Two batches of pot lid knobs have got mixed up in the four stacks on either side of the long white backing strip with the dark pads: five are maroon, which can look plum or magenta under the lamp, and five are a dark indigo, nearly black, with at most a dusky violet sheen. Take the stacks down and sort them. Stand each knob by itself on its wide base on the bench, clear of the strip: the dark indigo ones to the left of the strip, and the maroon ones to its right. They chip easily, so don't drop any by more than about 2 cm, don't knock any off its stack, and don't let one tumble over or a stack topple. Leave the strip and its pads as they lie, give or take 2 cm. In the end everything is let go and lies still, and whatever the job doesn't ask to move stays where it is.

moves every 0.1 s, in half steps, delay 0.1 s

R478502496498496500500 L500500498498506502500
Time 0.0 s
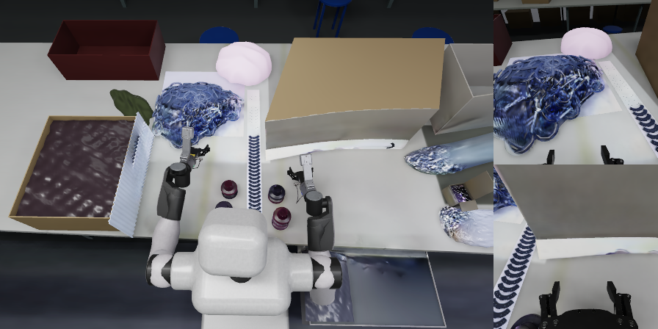C563 R555793397494557582600498509071e563788270 L442791426513556582599500484070e416783299

R453504494498490498500 L500500496498512502500
R437504492496480496500 L497498492496522504500
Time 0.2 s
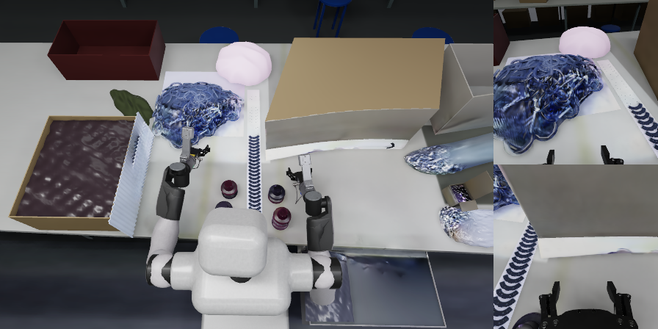C563 R550794396492558581599497512071e564788270 L443791425516557580598500480070e414782299

R435504492494472497500 L497500488495530507500
R437504492493470495500 L493498485495532509500
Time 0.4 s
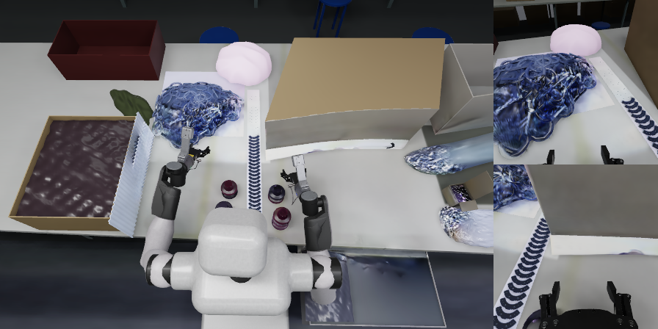C563 R543795395484560578598497522071e567787272 L443791423524559577595501469070e407778299

R437506492493470493500 L492498483495532509500
R433506492493470495500 L492498479495532511500e412432504
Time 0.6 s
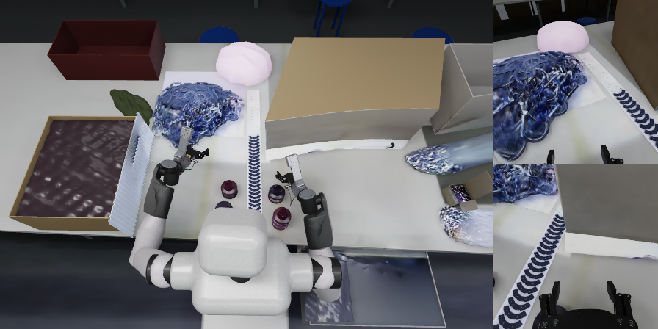C563 R537795394478562575595496532071e571786275 L443791421532561572591502458070e399773300

R435504492493470495500 L490498475495532511500e418426504
R435504492493472495500 L485500471495534511500
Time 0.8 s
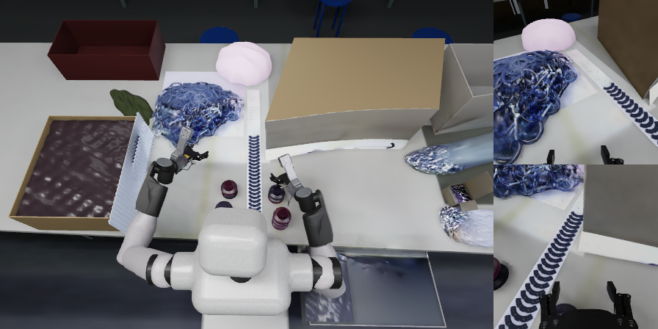C563 R530796393471565570591495542071e574785278 L443791419539564567585504447070e391767300

R433504492493470495500 L487502469495534509500
R431506492493470495500e536478557 L487502465495532509500
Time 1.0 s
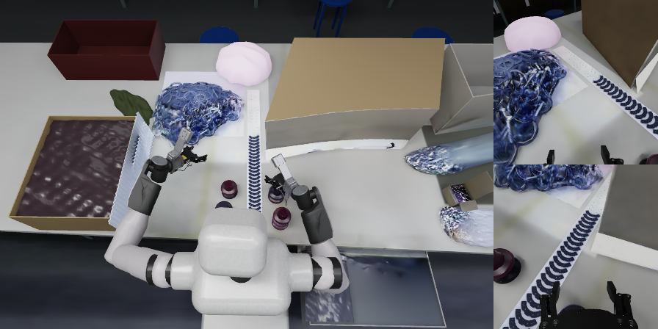C563 R523797392465567565586495551071e577784283 L443791415546566560577504437070e385760300

R433506494493470493500 L488500463493532509500
R435504494493470493500 L486500461493532511500
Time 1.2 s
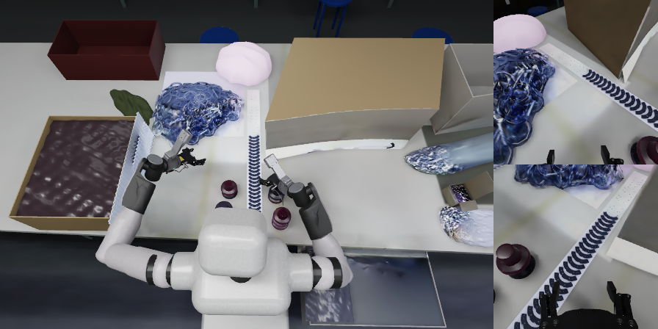C563 R516798391459569559580495560071e580782288 L442791411551568552569504428070e381755300

R433502494493470495500 L486498459495532509500
R433504494495472494500 L488500455495532509500
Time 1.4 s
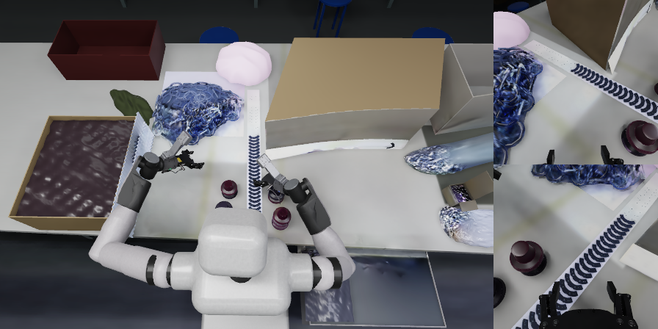C563 R509798390454572553573496569071e582779294 L442791406555571545560504420070e379750300

R431504494495472494500 L488500453495532509500
R429504493493470495500 L487498449495534509500
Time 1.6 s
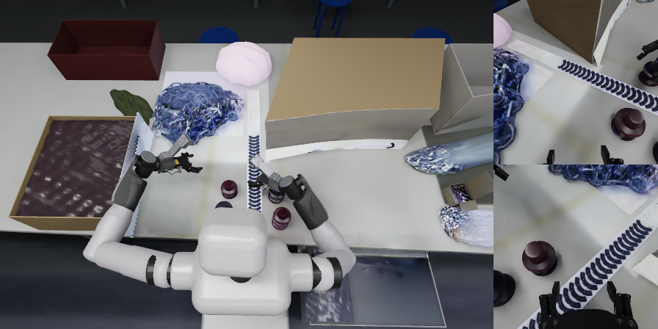C563 R502799389451574546565496576071e582777300 L441791401558573536550504413070e377747299

R429502495493470495500e499462576 L487500447495534509500
R435500496495472494500 L487500449495530507500
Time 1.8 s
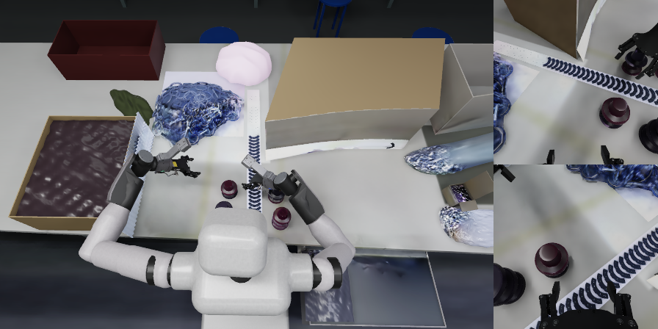C563 R494800387447576538557498582071e582774307 L440791395560575527538503408070e375744299

R448500499497478494500 L490500457497524506500
R456500500498482496500 L489500465497518506500
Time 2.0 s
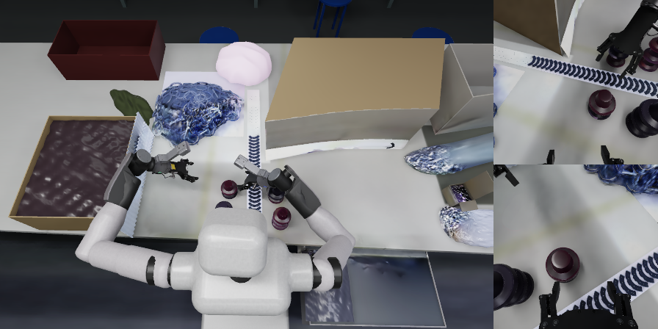C563 R489801387446577533550498587071e581771313 L439791390560577520530502404070e374742299

R472498501500490498500 L494500478498512502500
R480498502500492498500 L496498482498510502500
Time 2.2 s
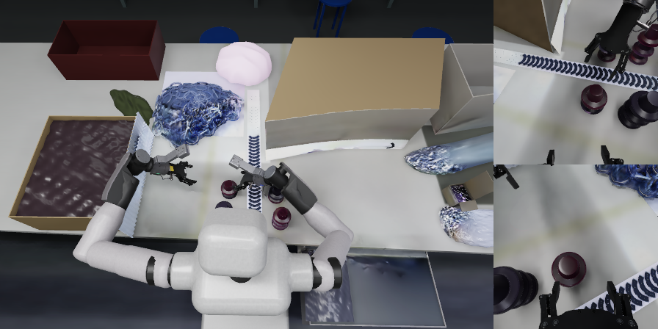C563 R486800387445578530546498589071e580770316 L438791388561578517525502403070e374741298

R478500498498490498500 L496500480498510502500e492474499
R476500498498490498500 L496498482500510502500e490472499
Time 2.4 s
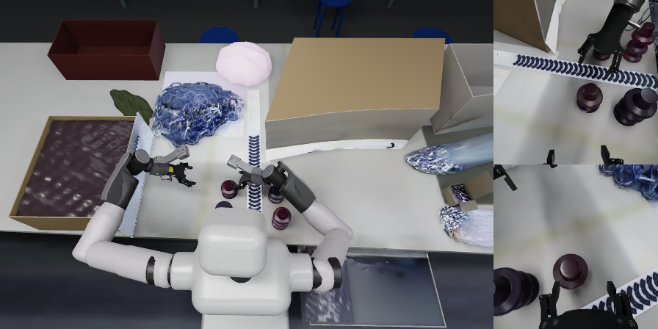C563 R484801386445579527543499590071e579769318 L438791386561578514521501402070e373739298

R480498500500492500500 L495500484500508504500
R482500500500494500500e500482520 L498498484498508502500
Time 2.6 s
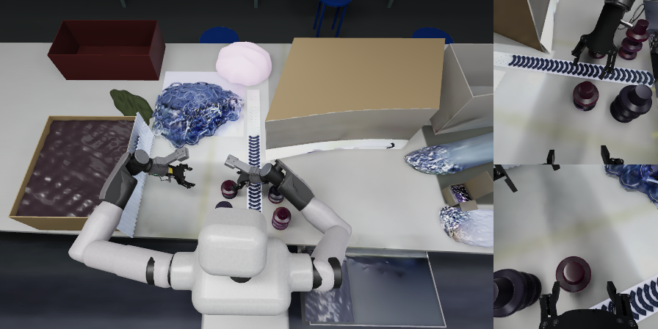C563 R482801386444579525540499592071e579767320 L438791384560579512519501402070e372737298

R484500500498494498500e502480522 L498498484498508502500
R488500501500494498500 L497498488500508502500
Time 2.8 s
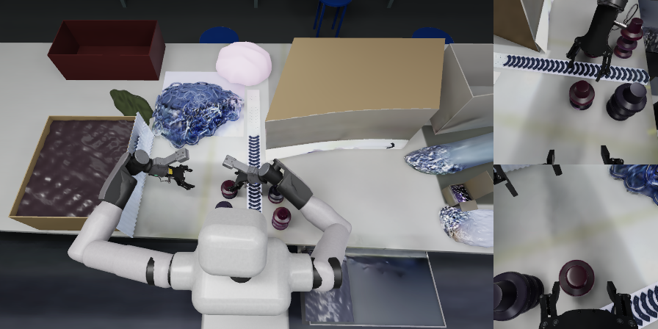C563 R480801385444579523538500592071e578766322 L438791382560579510516500401070e372737298

R486498501500494498500 L497500486500508502500
R490500499 L499500490e494480503
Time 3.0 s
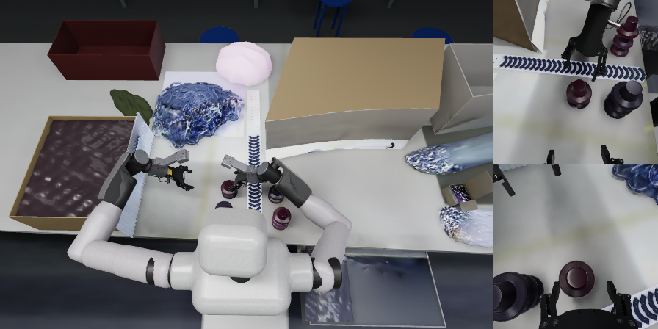C563 R479801385444580522537500593071e578765323 L437791381560579508514500401070e372736298

R496498502 Le496482502
hold
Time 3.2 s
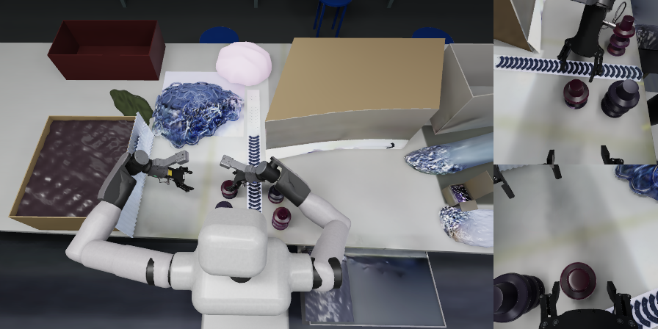C563 R478801386444580522536500593071e578764324 L437792381560580508513500401070e372735298

hold
hold
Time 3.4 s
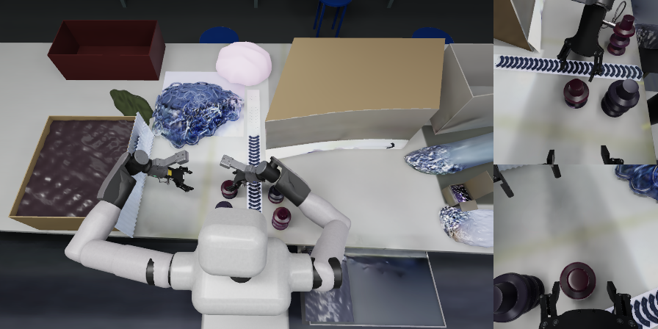C563 R478801386444580522536500593071e577764324 L437791381560580508513500401070e371734298

hold
R484518500
R472538499
R475548494
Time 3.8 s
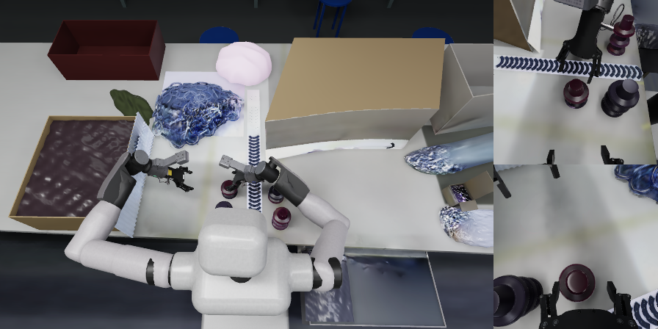C563 R476804386444580522536499593071e576766324 L437791381560580508513500401070e371734298

R487546495
R496542496498500500491
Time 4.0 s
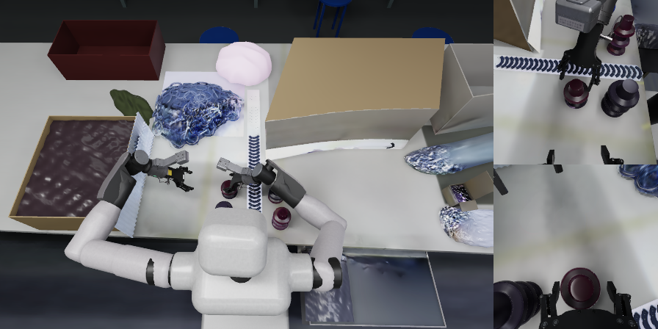C563 R474808386444580522536499593071e574767323 L437791381560580508513500401070e371734298

R496538496498500500491
R498524498500500500479 Le498484504
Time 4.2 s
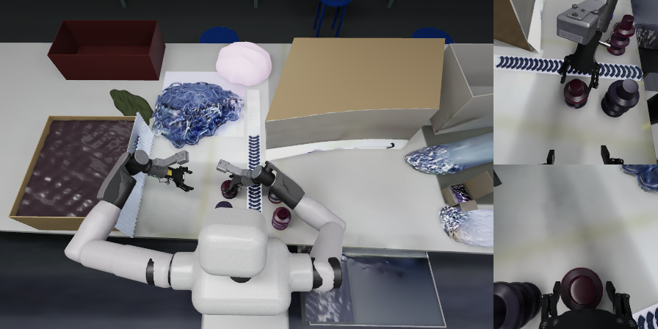C563 R474812386444580522536500593063e574768322 L437791381560580508513500401070e371734298

R500512498500500500484 Le496482504
R500506498500500500471e508492503
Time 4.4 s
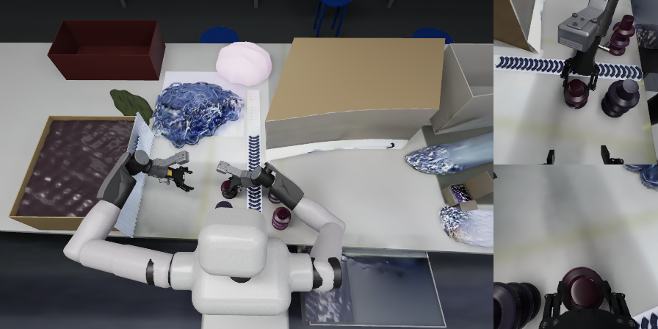C563 R474813386444580522536500593049e574768322 L437791381560580508513500401070e371733298

R502504500500500500479e509490505
R513484505500500500486 L520504498
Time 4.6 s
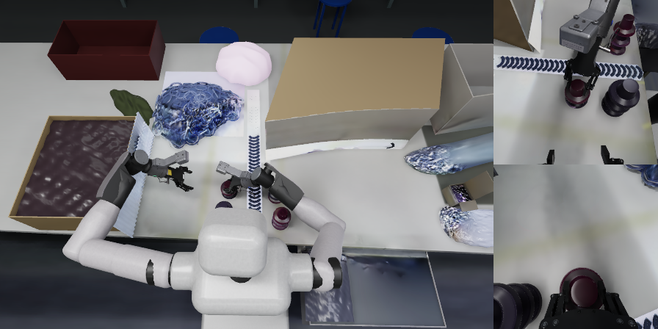C563 R473814385443579521535500594042e574767322 L437791381560580508513501401070e371732298

R521468508500502500486 L540508498
R538456519502502500487 L562508496500498498500
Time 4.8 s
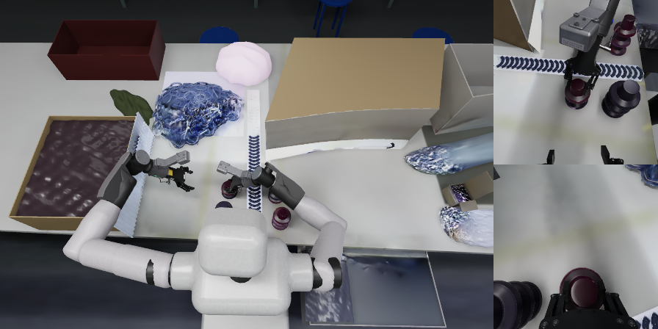C563 R475811386444580521536500593042e576766323 L441792381560580508513500401070e372733299

R550456523 L570510497
R565466528 L576512493498498500500
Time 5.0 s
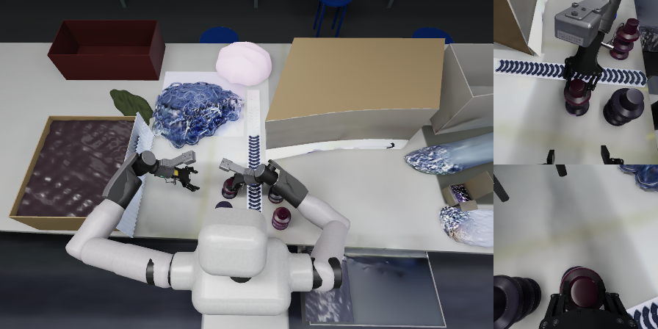C563 R480807387443580521536500593042e579764323 L447792381560579510515501401070e373735301

R569472528500504500490 L576514493
R571480527 L576512493500498500500
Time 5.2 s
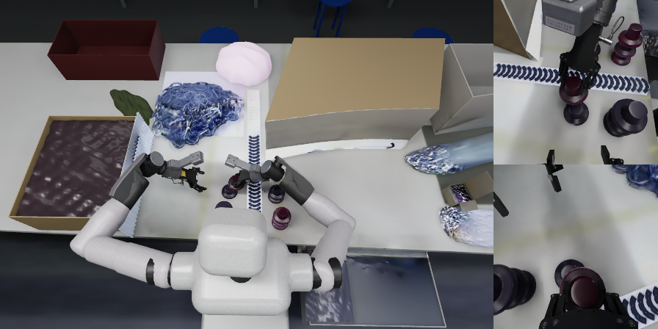C563 R486805390444580521536501593042e583761323 L454794381559580510516500401070e374737303

R571484527e548464493 L576512493e517514529
R573490527e547464491 L575512491498498498500e519516532
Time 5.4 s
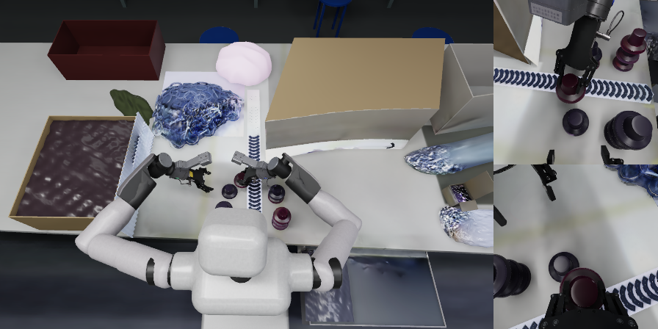C563 R492803392443579521537501593042e588758322 L462795380559580511517501402070e376740306

R577492529 L576512493
R575496525502504498490 L576510493500498500500
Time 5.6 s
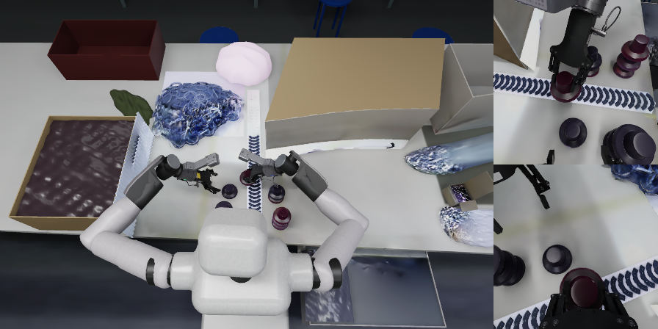C563 R500802394443579522537501593042e592755321 L469796380560579511519500402070e378742309

R575500525 L576510493
R574504521 L575512491498500500500
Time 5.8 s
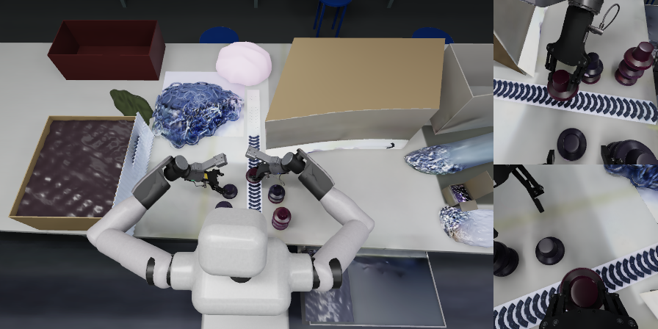C563 R506802396444580522537500593042e595753320 L476796380559579513520501402070e381745312

R576504523500504500490 L575514491498498500500
R576508521 L575514491
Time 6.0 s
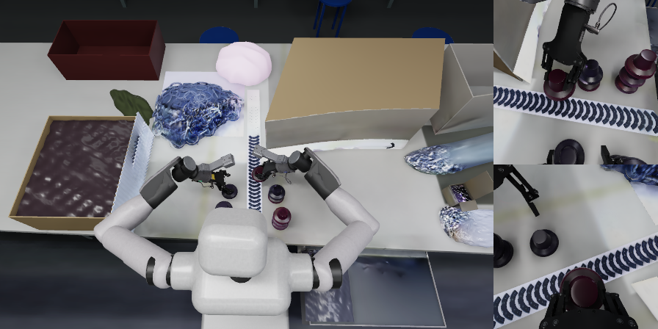C563 R514803398444580523538500593042e598751318 L483798380559579513521501402070e385748315

R576512521 L575514489498500500500
R576516519 L573516491
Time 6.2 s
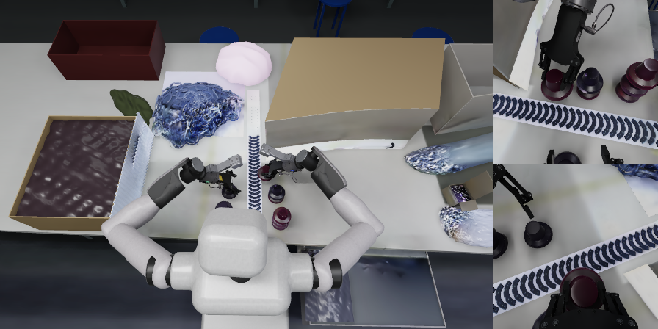C563 R521804400444579523538500592042e600749317 L491798379560579513522500402070e389752318

R574518517500504498490 L574516493500498502500
R574522513 L574518493
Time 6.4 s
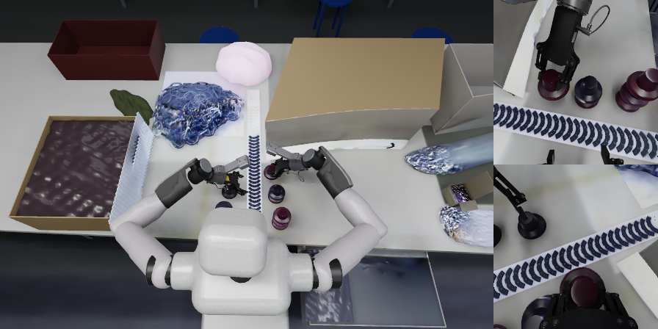C563 R528805402444580524539500592042e602748315 L498799380559579515523501403070e394755321

R571526511 L575516489498498500500
R573532507500504500490 L571516491
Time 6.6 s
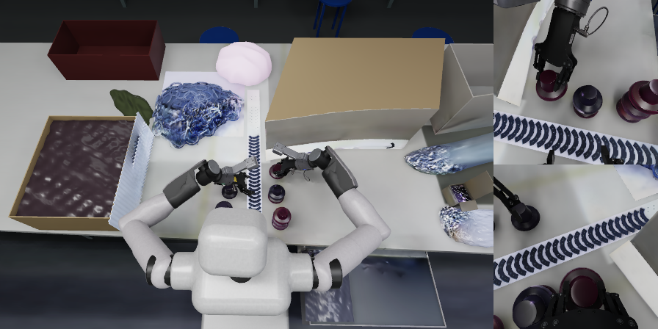C563 R534807403444579524539500592042e603747314 L505801379559579515525500403070e400758323

R569534506 L573516491498498502500
R562536502 L568516494
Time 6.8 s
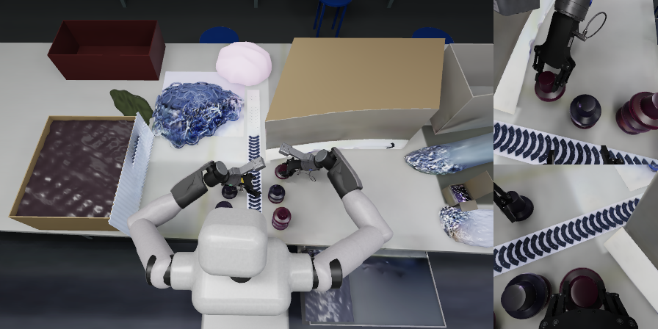C563 R541811404444579525540500592042e604747312 L512802379559579516526500404070e406761325

R552534501 L559514490e542504524
R542530498498504498490 L544514494500500502500e530496521
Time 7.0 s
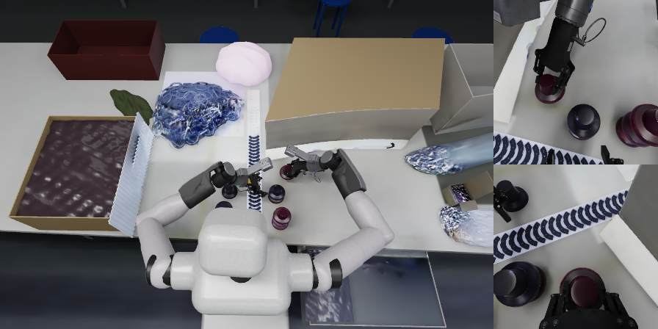C563 R546814404444579525540499592042e605747311 L518803378559579515526499404070e411763327

R524518498 L522508498
R518514498 L520508496
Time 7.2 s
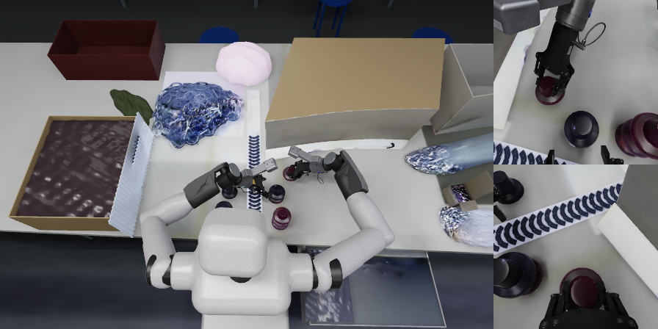C563 R549816404445580525542500591042e605747311 L521803378559579516527499404070e413763328

R518514498 L520508500
R520518496 L522508498
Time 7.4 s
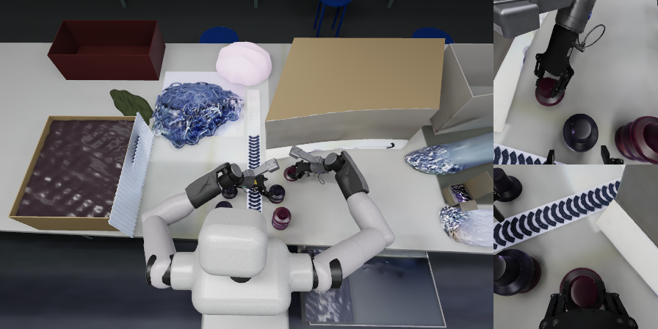C563 R550817404445580525541500591042e605747311 L524804378559579516527499404070e415764328

R518514496 L516506498
R516512497 L514506499e506484518
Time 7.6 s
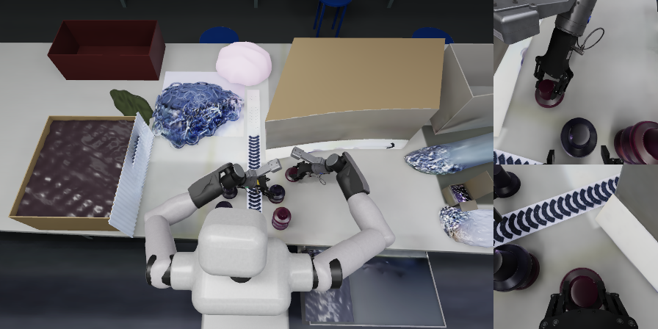C563 R552818404445580525541500591042e605748310 L525804378559579516527499404070e416764329

R514512497 L514508499502500504500e504482518
R514512497 L512506501
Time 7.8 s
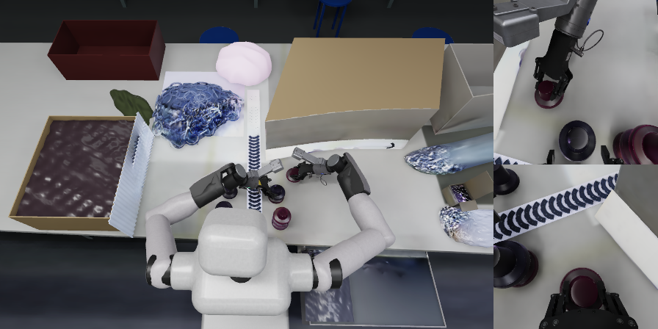C563 R553819404445580525542500591042e605748310 L527804378559579516528499404070e417763330

R514512497 L512506499
R510508499 L506506499
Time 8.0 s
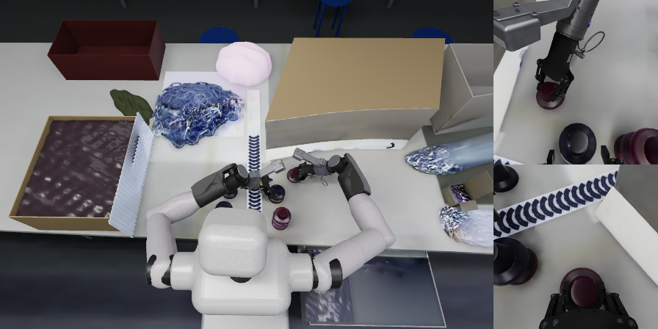C563 R554820403445580525542500591042e605748310 L528804377559579517528499404070e418763331

R504504500 L500506500
L498504500
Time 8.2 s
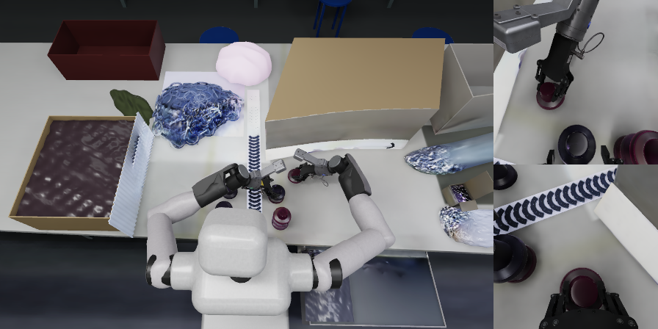C563 R555821403445580525542500591042e605748310 L529804377559579516528499404070e418763331

L498504500
hold
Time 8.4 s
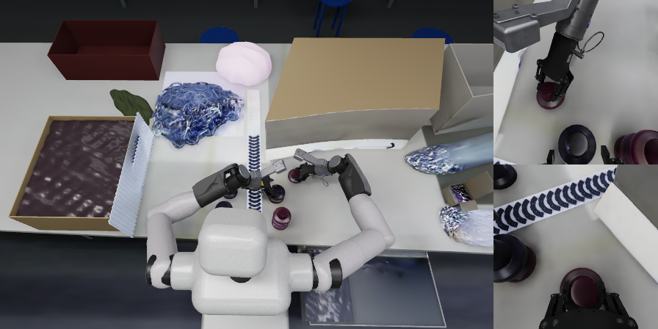C563 R555821403445580525542500591042e605748310 L529805377558579517527500404070e418763331

hold
hold
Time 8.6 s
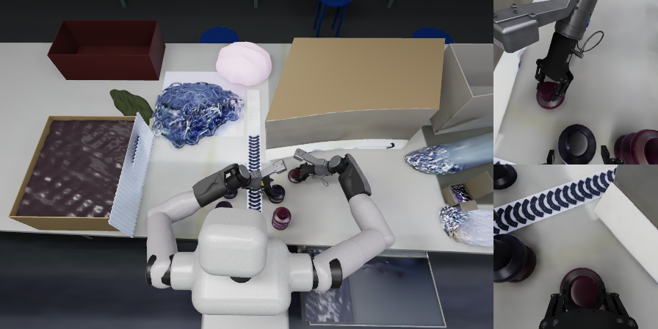C563 R555821403445580525542500591042e605748310 L529805377558580517527500404070e418762331

hold
R500510498 L513520505
R500520498 L527538508
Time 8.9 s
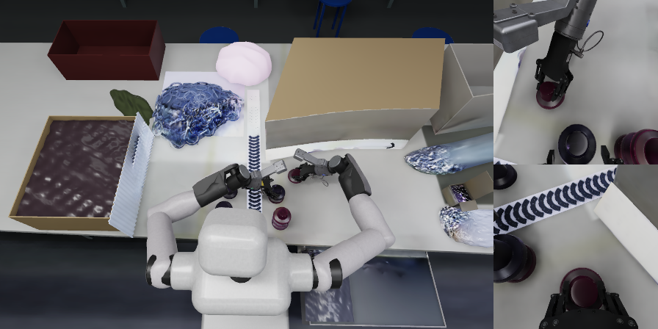C563 R554821403445580525542500591042e605748310 L529806378558580517527500404070e419763332

R502522498 L526544504498500500490
R500518500 L520542498498500500490
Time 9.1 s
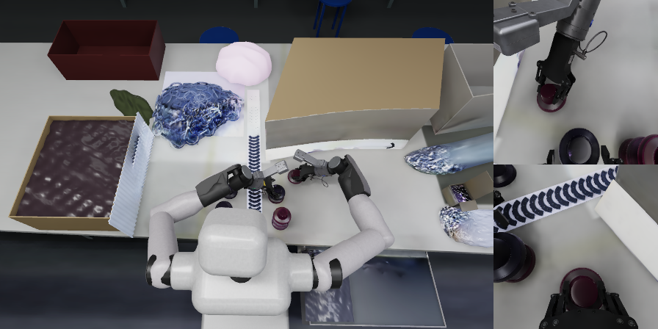C563 R554823403445580525541500591042e605749310 L532810379558580517527500404068e421763332

R500510502 L510528499500500500479
R500506500 L506516495500500500484e499492506
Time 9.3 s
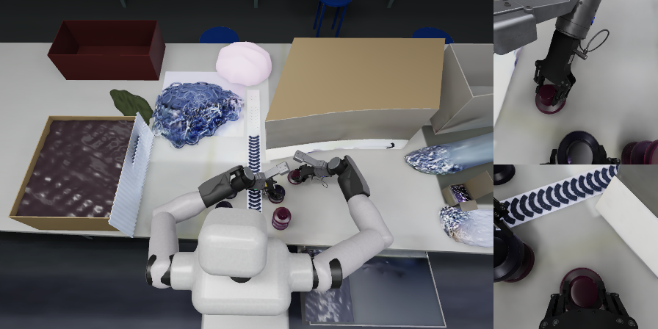C563 R554825403445580525542500591042e604749310 L533813379558580517527500404057e422764332

R502502500500500500516 L502506498500500500471e495488509
R502502500500500500516 L498502502500500500478
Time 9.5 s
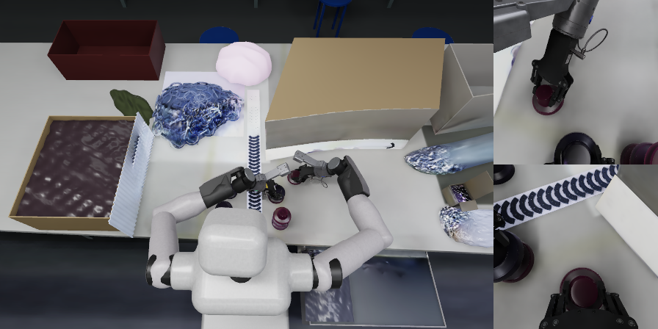C563 R554825403445580525542500591044e604749311 L533814378558580517527500404042e422763332

R502482500500502500527 L489488507500500500485
R504462498500500500517 L477474514500498500485
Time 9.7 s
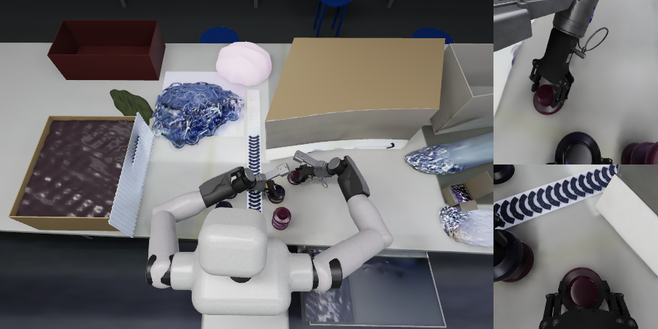C563 R554824403445580525542501591061e605749310 L533814379558580516528500404042e421762333

R510448497502500500510 L460472528502496500485
R516446498 L451478535502496498490e457468508
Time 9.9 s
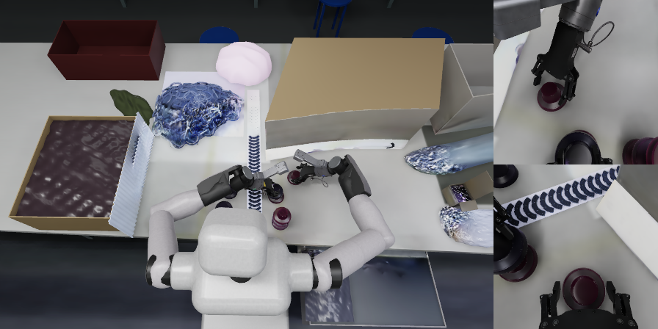C563 R555819403445580525541500591070e606747309 L529811381557580517529500404042e419760333

R518450496 L443488538500496498490e454466506
R520450496 L438494542502494502490
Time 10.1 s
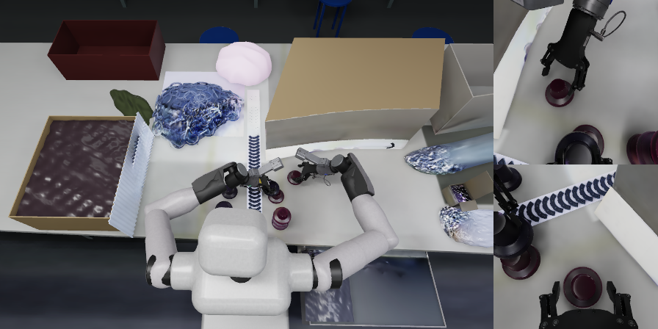C563 R556815402445580525541500591070e608745308 L523810385558580518530500405042e415758334

R524450494 L441500538
R526452494 L441502538500494500490
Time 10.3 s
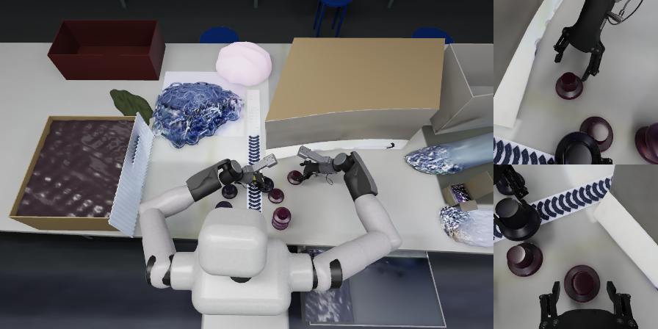C563 R558810401445580525541500591070e609743307 L518810388557580519532500405042e411755333

R516470497 L439504540500494500490
R506488499 L441506538500494500490
